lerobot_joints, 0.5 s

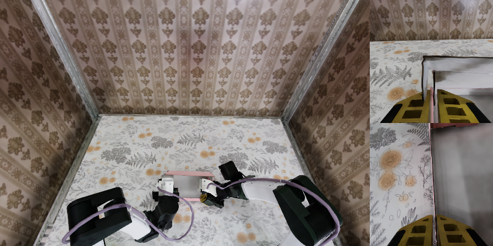R joints 28 98 40 -7 -40 -50, 236 -61 26, -2 72 -70, 100 -3 -7, 1. L joints -61 103 23 63 -62 -14, 288 91 104, 99 4 -15, 3 -100 -1, 2. Camera -81 7 856, 67 2 -74, 3 -100 0
{"right_j1.pos": 27.8, "right_j2.pos": 98.3, "right_j3.pos": 40.1, "right_j4.pos": -7.1, "right_j5.pos": -40.4, "right_j6.pos": -50.1, "right_grip.pos": 1, "left_j1.pos": -61.2, "left_j2.pos": 102.7, "left_j3.pos": 22.9, "left_j4.pos": 62.6, "left_j5.pos": -62.1, "left_j6.pos": -14.3, "left_grip.pos": 2}

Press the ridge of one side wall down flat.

{"right_j1.pos": 27.7, "right_j2.pos": 99.1, "right_j3.pos": 41.2, "right_j4.pos": -10.0, "right_j5.pos": -40.6, "right_j6.pos": -49.7, "right_grip.pos": 0, "left_j1.pos": -60.9, "left_j2.pos": 102.5, "left_j3.pos": 22.0, "left_j4.pos": 63.2, "left_j5.pos": -59.8, "left_j6.pos": -14.1, "left_grip.pos": 0}
